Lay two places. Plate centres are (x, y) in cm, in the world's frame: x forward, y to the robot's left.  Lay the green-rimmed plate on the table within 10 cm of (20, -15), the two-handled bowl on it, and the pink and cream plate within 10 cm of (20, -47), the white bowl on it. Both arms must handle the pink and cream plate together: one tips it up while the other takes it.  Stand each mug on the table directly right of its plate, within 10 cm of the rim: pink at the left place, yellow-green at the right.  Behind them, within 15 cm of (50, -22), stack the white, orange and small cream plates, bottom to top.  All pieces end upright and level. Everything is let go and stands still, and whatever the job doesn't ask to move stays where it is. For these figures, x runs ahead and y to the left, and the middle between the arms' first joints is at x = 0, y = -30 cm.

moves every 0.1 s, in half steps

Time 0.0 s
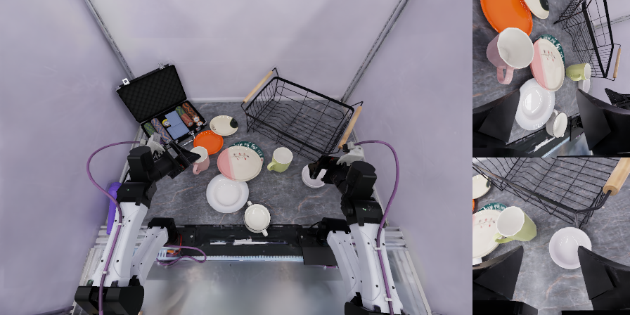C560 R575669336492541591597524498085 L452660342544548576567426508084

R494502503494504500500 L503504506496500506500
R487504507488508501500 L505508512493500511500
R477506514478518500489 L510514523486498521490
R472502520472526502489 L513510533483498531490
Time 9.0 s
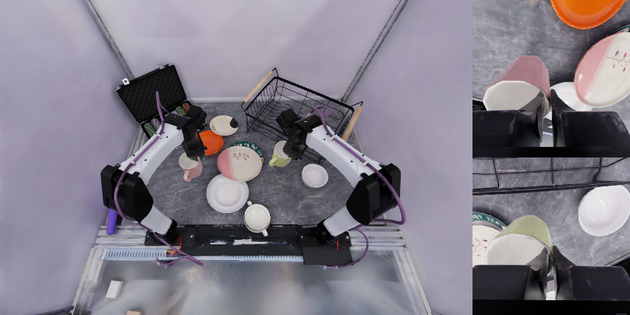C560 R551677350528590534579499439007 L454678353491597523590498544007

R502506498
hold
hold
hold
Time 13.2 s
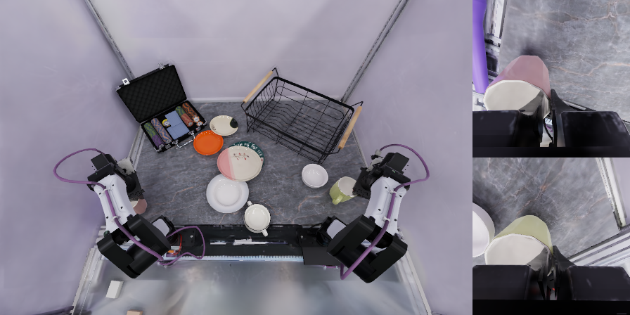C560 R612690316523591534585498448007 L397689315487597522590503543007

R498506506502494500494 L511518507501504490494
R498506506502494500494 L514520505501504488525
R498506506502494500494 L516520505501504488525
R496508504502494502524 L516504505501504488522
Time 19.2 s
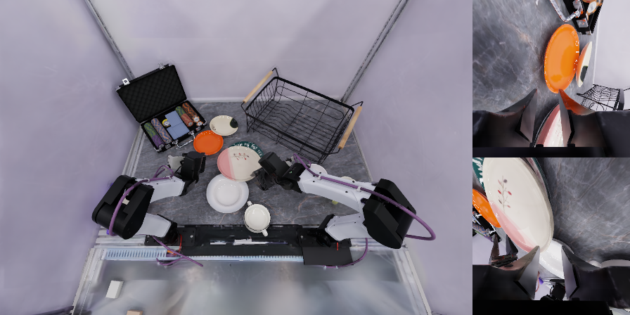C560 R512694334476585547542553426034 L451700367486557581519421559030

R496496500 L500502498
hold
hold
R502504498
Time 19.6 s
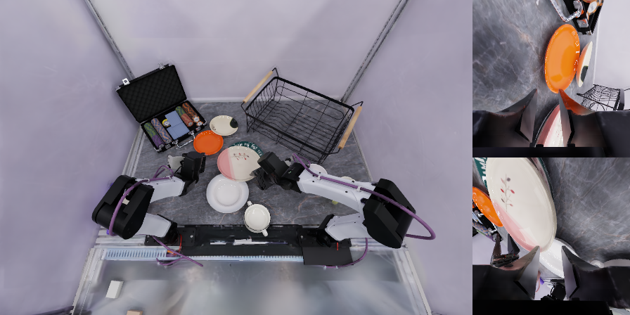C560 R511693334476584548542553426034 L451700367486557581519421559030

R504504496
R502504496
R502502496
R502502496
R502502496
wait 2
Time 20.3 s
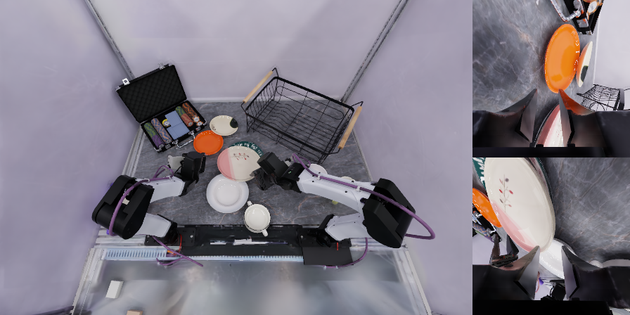C560 R512693334476585547542553426034 L451700367486557581519421559030

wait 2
L495512512
L492522523
L489532537
L488528549504502500500
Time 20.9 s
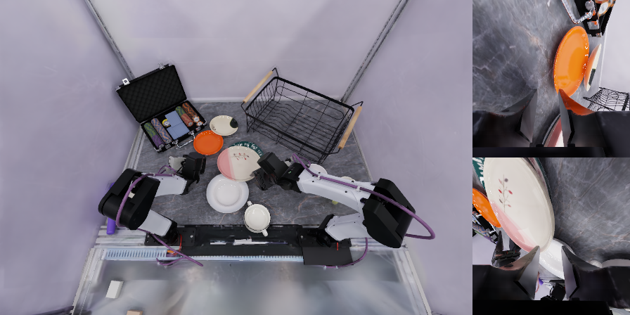C560 R512693333477585547542553426034 L450706368484560579520424562030

L497510556508504499500
L509496559510506497500
L516500551506508498500
L516502547502508500500
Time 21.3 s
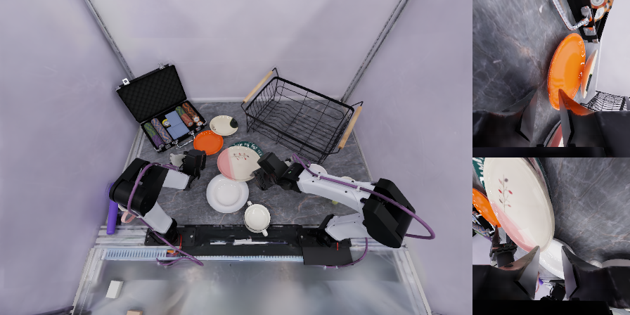C560 R512693333477585547542553426034 L450707375484556581519421558030

L511502535500506500500
L508502523498506500500
L503504512496506500500
L503504510496506500500
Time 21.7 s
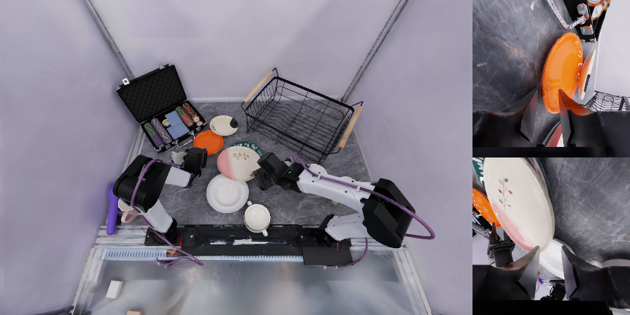C560 R512693333477585547542553426034 L451707377485555582519420557030

L503504510
L503504510
L501504508
L502504504
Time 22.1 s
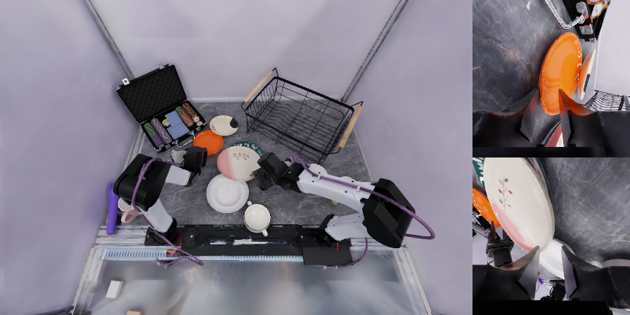C560 R512693333477585547542553426034 L451707379486556582519421558030

L500504500498502502470
L500502498498500502470
L500500500500498502480
L500496500502498500494
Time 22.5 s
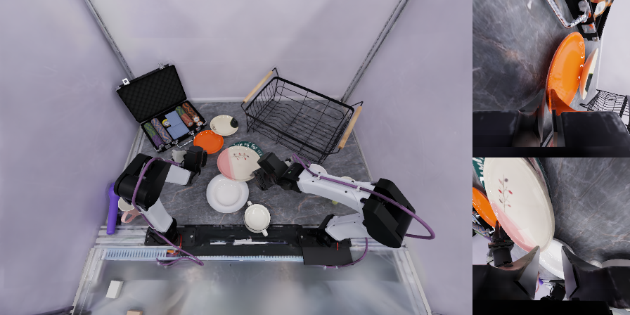C560 R512693333477585547542553426034 L451708379487557581520422558007

L500496500502498500494
L498496500502498500494
L495496486
L494496473
L491496459
L488498445
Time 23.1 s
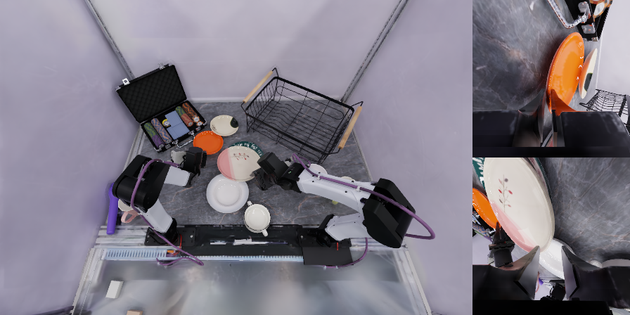C560 R512693333477585547542553426034 L451707377486556581520421558006

L491496439
L493494439
L496470455496498502495
L494446469494498502495
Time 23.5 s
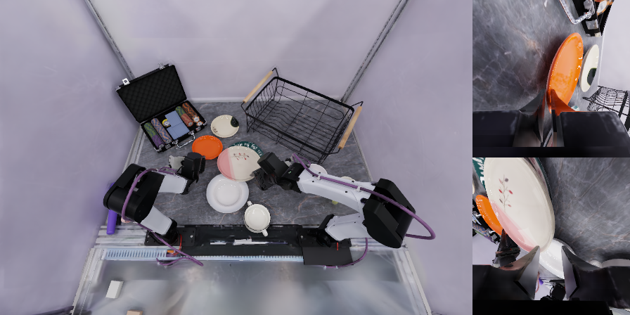C560 R512693333477585547542553426034 L450706369486558580521423560006

L495430484
L498416498500496500495
L502436506
L500462502
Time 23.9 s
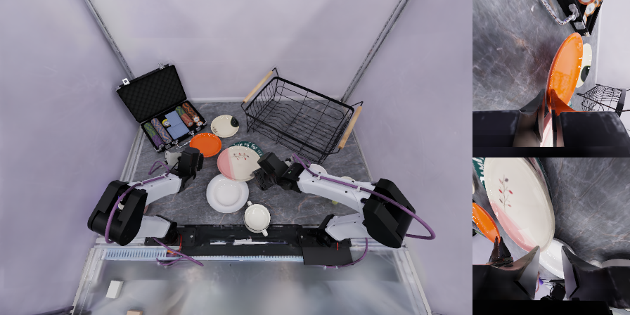C560 R512693333477585547542553426034 L450697368486560579523425562006

L500482500
L500484502504496496495
L503476508508496495495
L505470512510496495495
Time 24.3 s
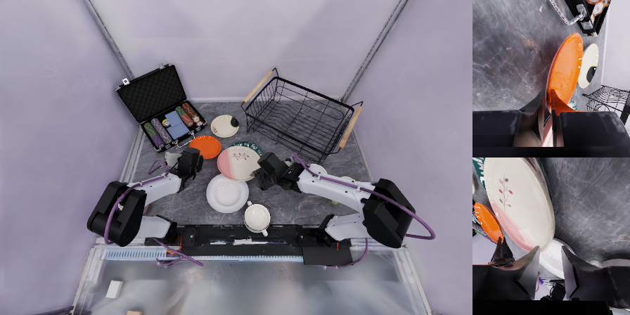C560 R512693333477585547542553426034 L449698366485563576524427565006

L505470514512496495495
L505472514510498495495
L505478512508498497495
L503486510506498497495
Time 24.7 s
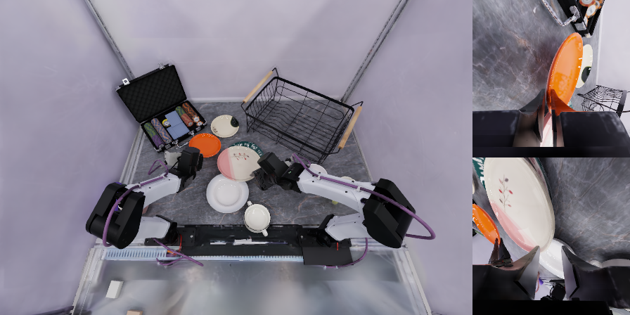C560 R512693333477585547542553426034 L449696367485561578522425563006

L503490506
L502494504
L502496502
hold
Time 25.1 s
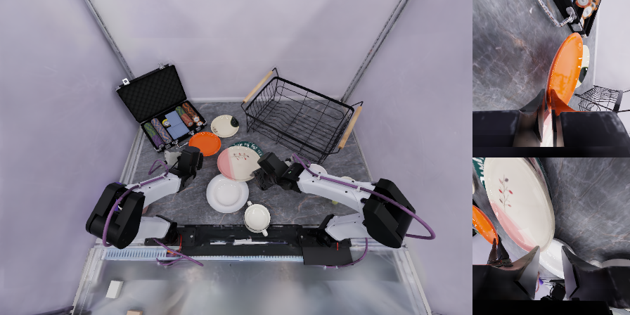C560 R512693333477585547542553426034 L449695368484560579521424562006

hold
hold
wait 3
L485504491500508500495
L467504481498516498495
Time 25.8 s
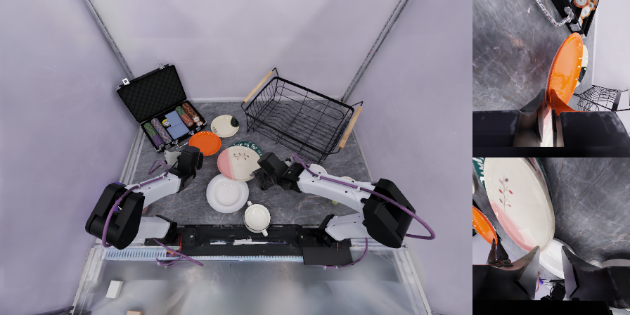C560 R512693333477585547542553426034 L449693368486558580521423560006

L444508467496526498495
L428524450492536499495
L444536447488540501495
L457540442486548501495
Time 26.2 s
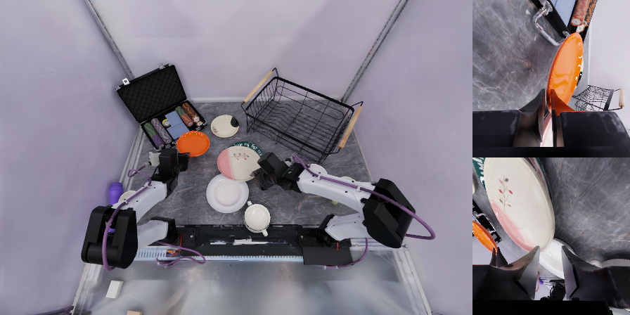C560 R512693333477585547542553426034 L435691365490557582522421558006

L465540439486556499495
L469542435486556497495
L474558432484554497495
L491572433482554495495
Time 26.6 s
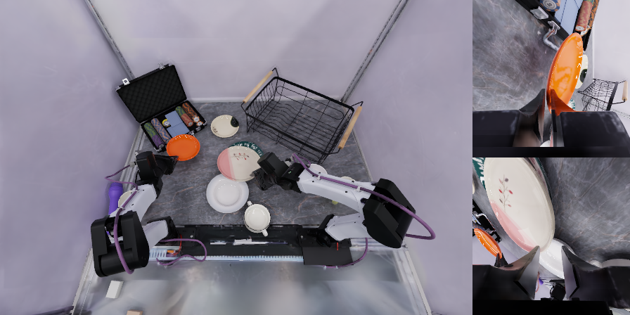C560 R512693333477585547542553426034 L423691361500557582531422555006

L515588443485548493495
L528598452485538491495
L537588461489528491495
L534564475497522492495
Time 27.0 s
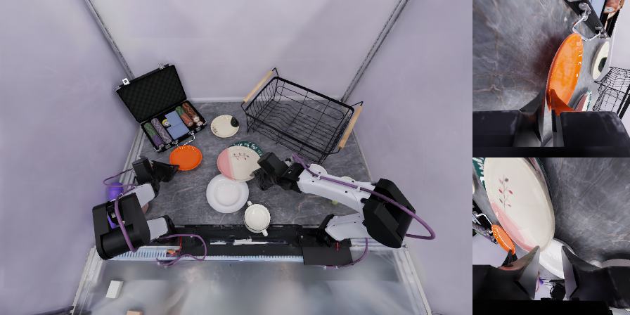C560 R512693333477585547542553426034 L422704356510564576535426557006

L523534486502516494495
L521520488504514496495
L519518484500512496495
L520520480497510494495
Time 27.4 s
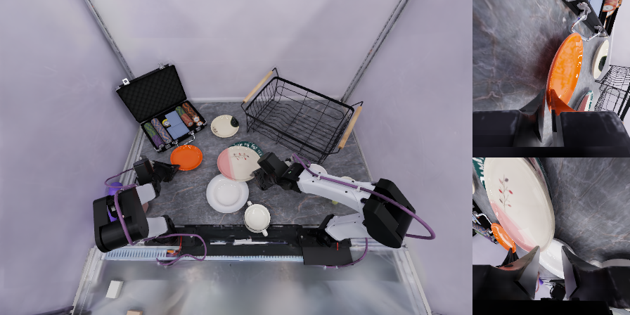C560 R512693333477585547542553426034 L422704358511561578537425554006

L520524476495510494495
L520526476495510494495
L518524477495510494495
L513516485494506496495
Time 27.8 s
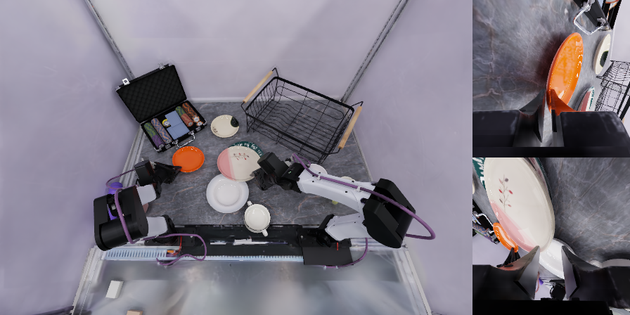C560 R512693333477585547542553426034 L425706356515561578538424552006

L509512487494504498495
L505512488494500498495
L503514490488500503514
L504518494483498509506
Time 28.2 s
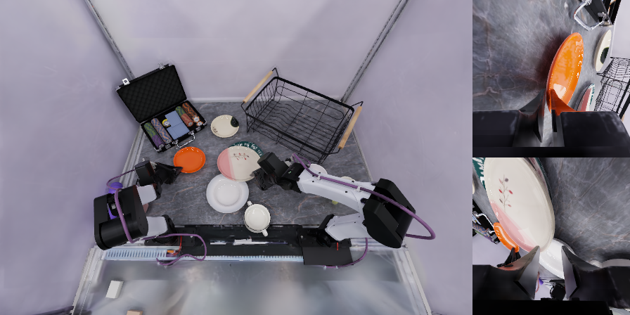C560 R512693333477585547542553426034 L426707355517562577539424553011

L504520498479498512516
L501512510479496516507
L493500517487494515507
L487504511487492511500
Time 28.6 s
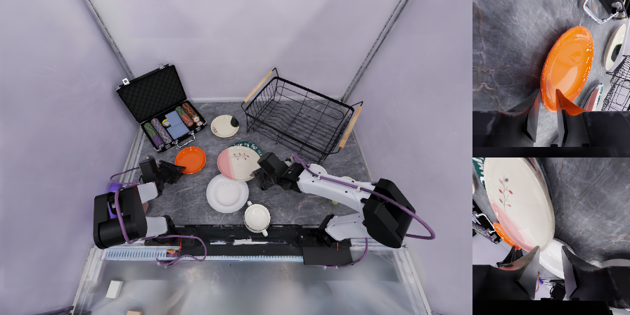C560 R512693333477585547542553426034 L428708355516568572543430557022

L476500496491492509500
L469492483491492507500
L460488473493494507500
L457482466494494505500
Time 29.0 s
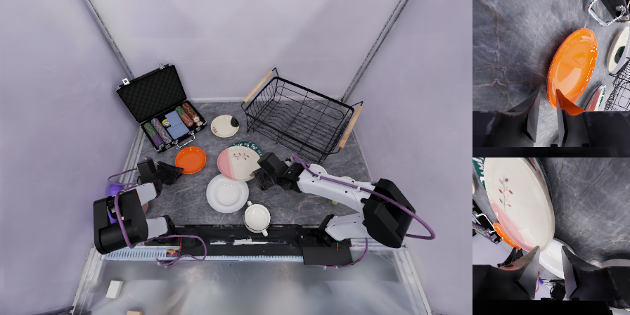C560 R512693333477585547542553426034 L425708353513570571543432559022

L459474466496496506500
L469470465
L475450468
L476428472500504500500
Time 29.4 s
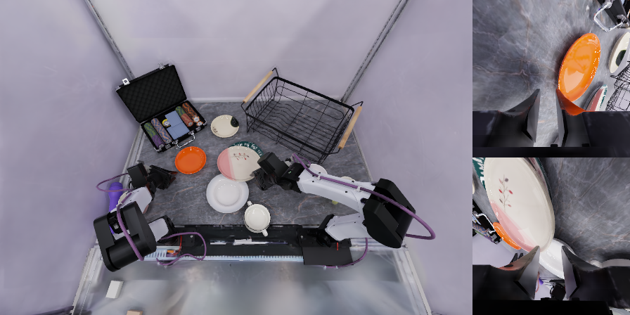C560 R512693333477585547542553426034 L419705347510571570542434562022

L480416480
L481414484504504500500
L493442487
L501468488
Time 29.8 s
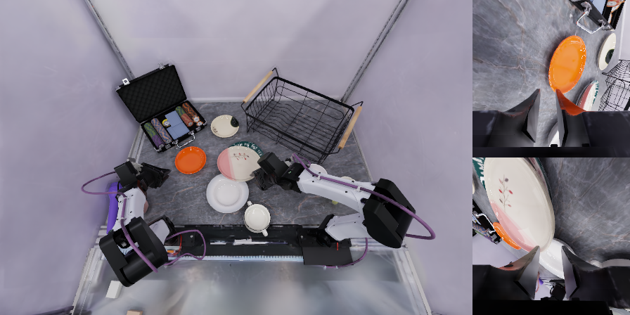C560 R512693333477585547542553426034 L416695345510569571543432560022

L504482494
L500480500
L496476506
L493476509
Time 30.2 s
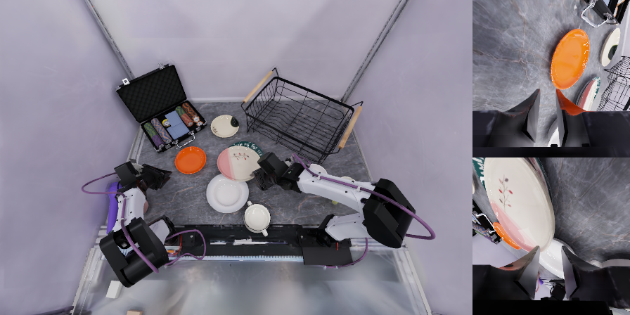C560 R512693333477585547542553426034 L417695343512571569543433561022

L493476509
L493482507
L496490504
hold
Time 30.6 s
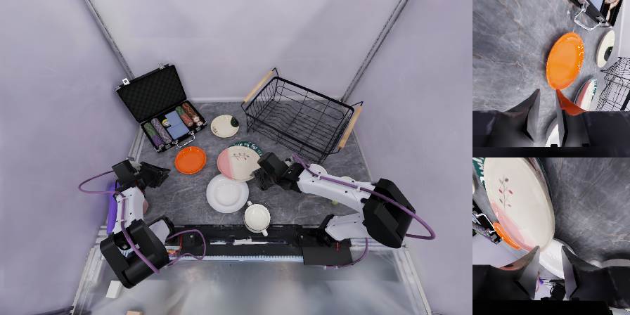C560 R512693333477585547542553426034 L416693344511570571544433560022

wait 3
L515500515
L530500529500498502500
L548500548
L555500565503492506500
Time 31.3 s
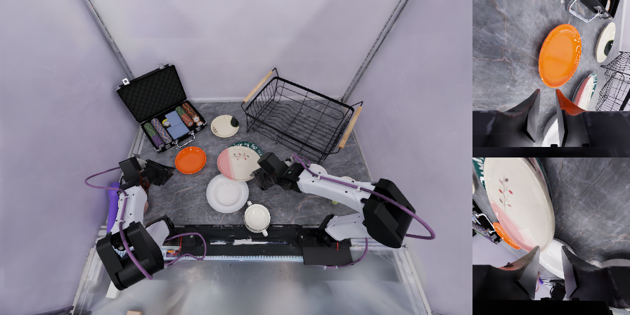C560 R512693333477585547542553426034 L423693347515570569546433558022

L541500568505486506500
L534496575508480505505
L529492583512478505505
L535488589514480503500
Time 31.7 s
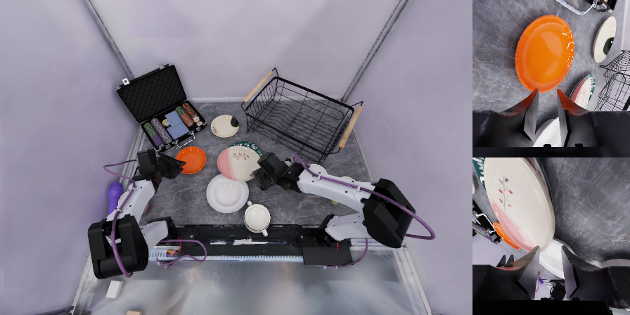C560 R512693333477585547542553426034 L433694355515571569547434559026

L538486593516480503500
L538484595518480501500
L538484593520480502500
L540486594520480500500
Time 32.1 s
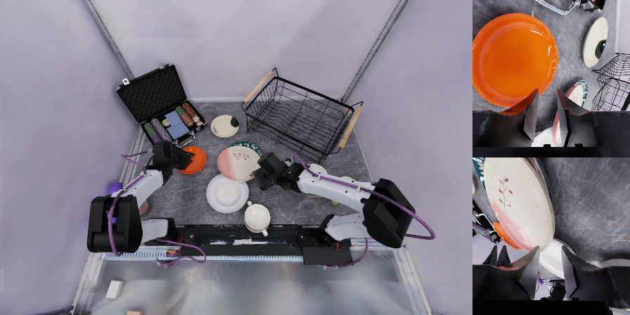C560 R512693333477585547542553426034 L442694366514569571545432558026

L542488594520480498500
L545488592520482498500
L547492590522482496500
L549496588523482494500
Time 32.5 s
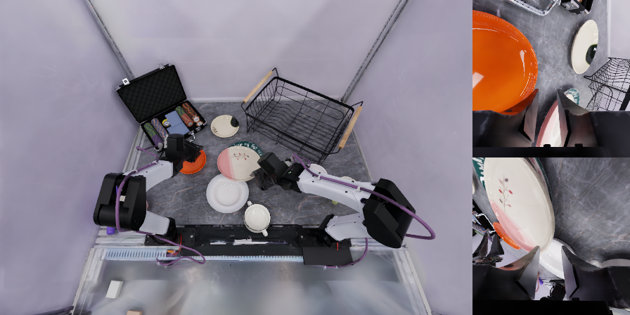C560 R512693333477585547542553426034 L450696376513566574543429556026

L549498586523482494500
L545500582523484492500
L540496574523484492500
L533494565523486494500
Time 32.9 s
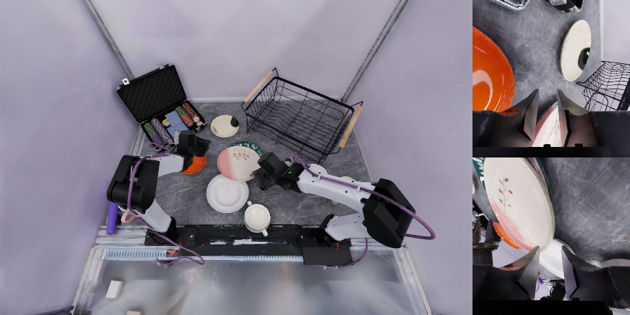C560 R512693333477585547542553426034 L458699386513562577539425553026

L527494556521486494500
L522492548518488495500
L519492540516488495500
L515492533514488497500
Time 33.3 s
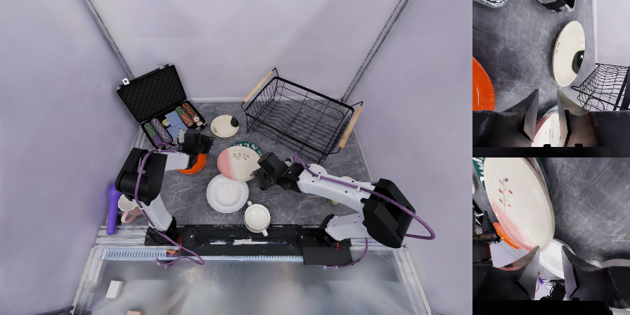C560 R512693333477585547542553426034 L462700391513558580537422551026

L514492529512490497500
L512494527512490497500
L512496527510490497500
L512498525510490499500
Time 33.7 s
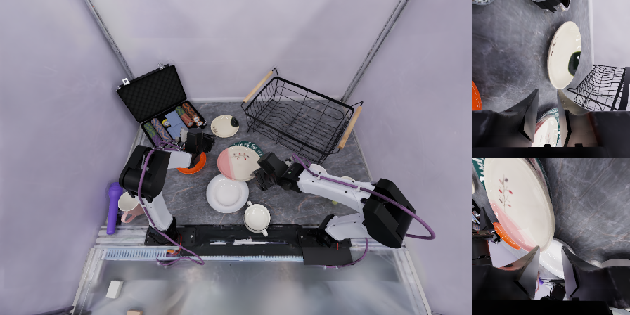C560 R512693333477585547542553426034 L464700394513556582535420549026

L510498523510492499500
L507496517510492499500
L501496514508492499500
L499494512508492501500
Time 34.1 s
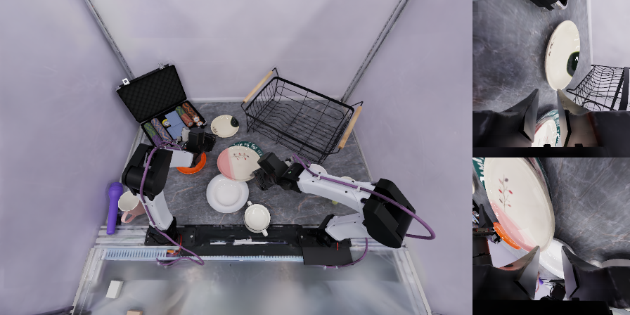C560 R512693333477585547542553426034 L465700395513555582534420549026

L499494510506492500500
L499496510506492500500
L499496510506492500500
L499498508506492500500
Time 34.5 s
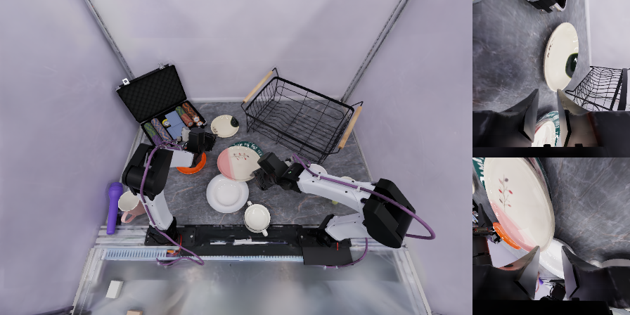C560 R512693333477585547542553426034 L465700395512554583534419548026

L500498506504494500500
L500498504
hold
hold
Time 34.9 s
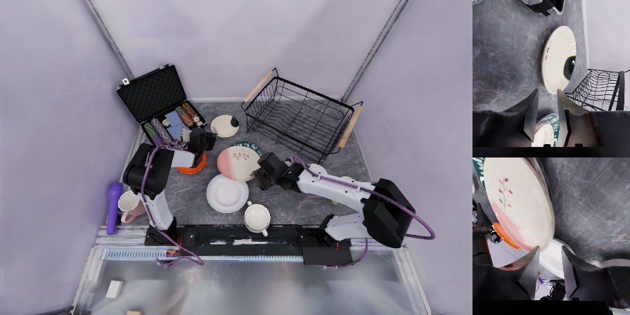C560 R512693333477585547542553426034 L465700396510553584533418547026

hold
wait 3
L503512510
L504522522
L505530537
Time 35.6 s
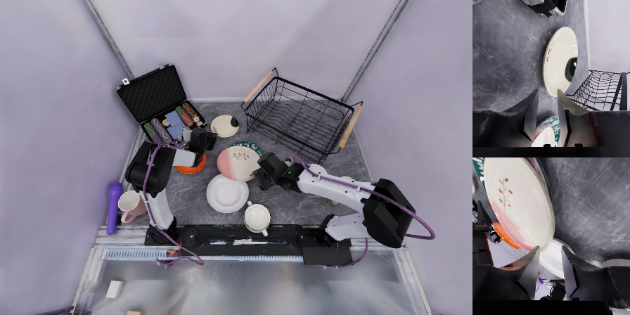C560 R512693333477585547542553426034 L466702398509554584533419548026

L505532543
L507520541
L509510539
L511502535
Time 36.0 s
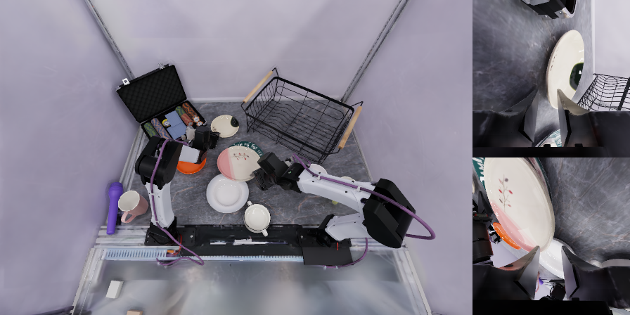C560 R512693333477585547542553426034 L467707404509554584533419549026

L513498533
L508500523
L503500510
hold
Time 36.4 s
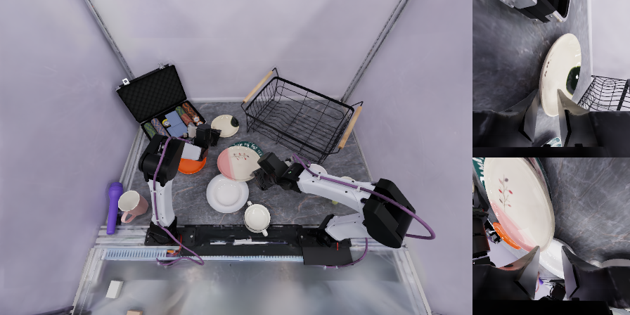C560 R512693333477585547542553426034 L469707407509553584533418548026

hold
hold
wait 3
L500498500500502500474
L500498500500502500474
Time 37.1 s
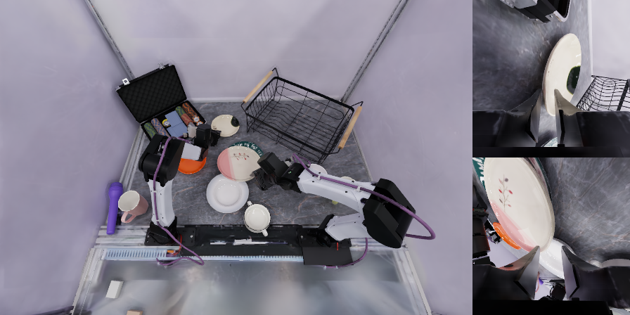C560 R512693333477585547542553426034 L468707407509553584533419548011

L500498500500500500483
L500496502502500500495
L500496502502500500495
L500494502502500500495
L500482502
L500470502500500502495
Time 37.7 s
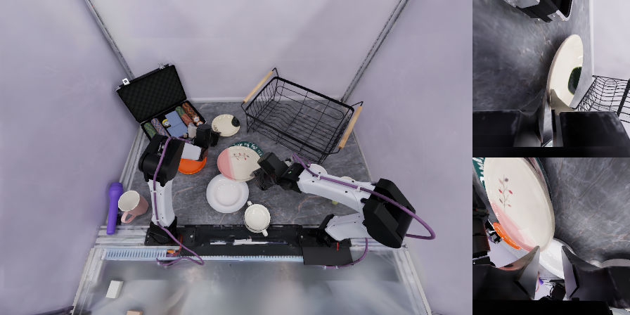C560 R512693333477585547542553426034 L468708407509554584533419549006

L500448502
L500424502498500502495
L500410502
L500400504
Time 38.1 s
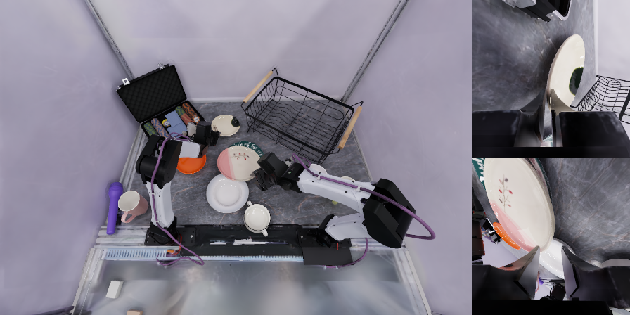C560 R512693333477585547542553426034 L468705406508559580535423553005

L501412508508500499496
L501430508510500499496
L501448508508500499496
L502454506508500499496
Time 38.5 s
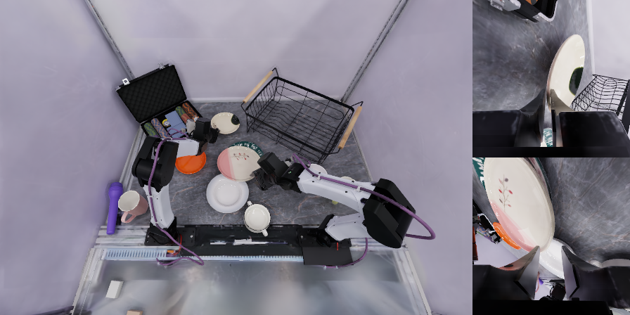C560 R512693333477585547542553426034 L468701406508560579535424554005

L503450510510500497496
L503446512514500497496
L505444514514500495496
L505452512512500497496
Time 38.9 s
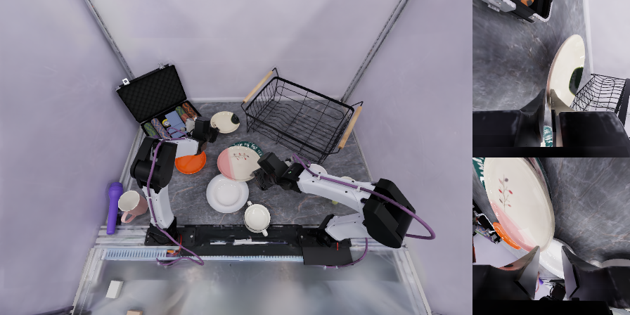C560 R512693333476585547542553426034 L468698406508559581535423553005

L505468510510500497496
L503488506
L500506500
L500510498
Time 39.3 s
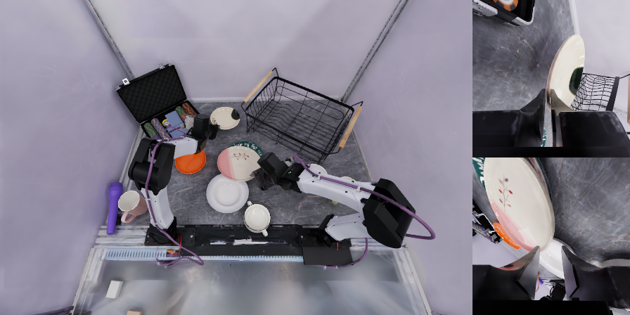C560 R512693333476585547542553426034 L469694407509555583534420550005

L500510498
L500512498
L498514498
L498514496
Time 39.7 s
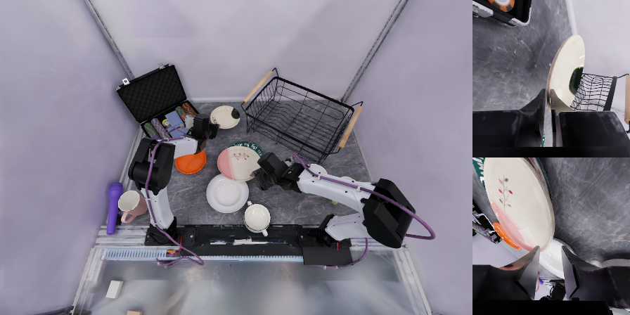C560 R512693333476585547542553426034 L469693408509554584534419548005

L498516494
L498516494
L498516494
L498516494
L498516494
L498516496
